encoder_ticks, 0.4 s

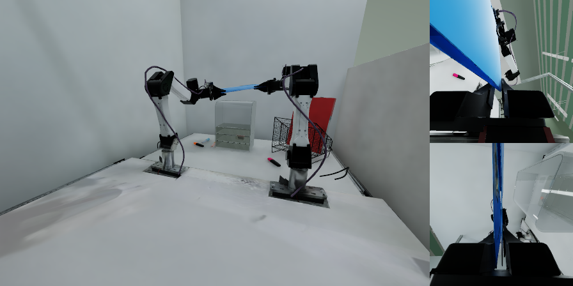R joints 6 105 97 4 -59 80, 436 -59 412, 36 93 -4, 10 -8 -99, 5. L joints 0 79 52 46 62 -89, 320 113 386, 38 -91 16, -33 3 94, 12. Camera -700 -224 399, 89 34 -29, 36 -93 0
2121,3239,3150,2097,1377,2954,5,2048,2945,2635,2577,2749,1035,12

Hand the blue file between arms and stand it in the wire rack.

2120,3235,3147,2103,1374,2951,0,2106,2915,2587,2629,2807,989,36
